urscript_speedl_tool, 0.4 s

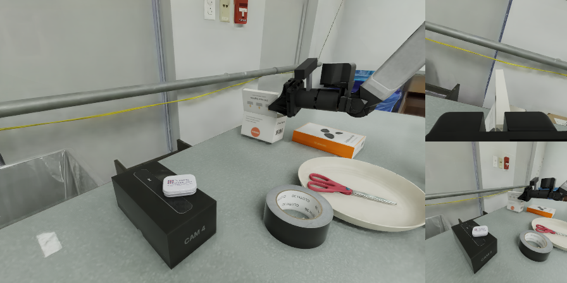R 194 185 667, -74 7 67, 63 -27 73, 0. Camera 317, 0 42 91, 100 0 0

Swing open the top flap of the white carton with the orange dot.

speedl(in_tool([0.004, -0.028, -0.001, -0.05, 0.00, -0.86]), a=5)
rq_move(255)
